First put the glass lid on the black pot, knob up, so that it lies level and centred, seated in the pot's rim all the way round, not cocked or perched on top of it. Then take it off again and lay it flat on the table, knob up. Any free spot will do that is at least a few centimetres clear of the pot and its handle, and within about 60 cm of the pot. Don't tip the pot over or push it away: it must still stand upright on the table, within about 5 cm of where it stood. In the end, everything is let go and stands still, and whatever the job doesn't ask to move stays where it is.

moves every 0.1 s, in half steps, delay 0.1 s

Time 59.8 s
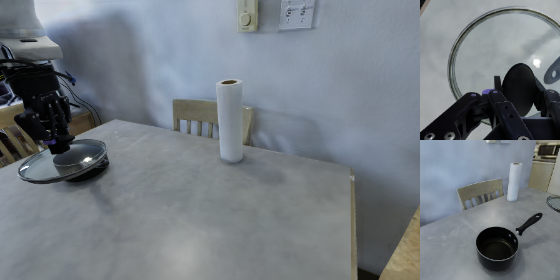C528 R418557349497600499487501599036e371436256

R559532469502498494490
R561538470502498494490
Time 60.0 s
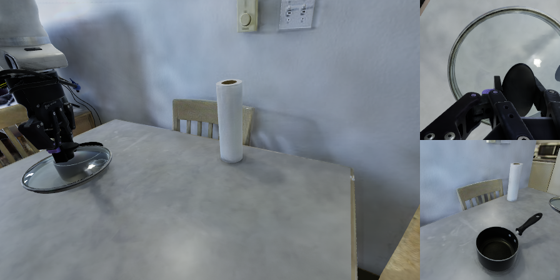C528 R421560345497600499487501599036e372436256

R564546471503498493490
R570558469501498492490
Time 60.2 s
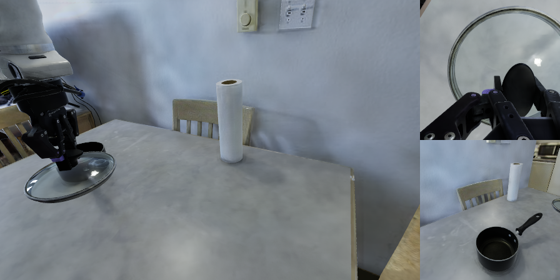C528 R424563342497600500487500599036e373436256

R560550476500500494490
R562556478500498494490
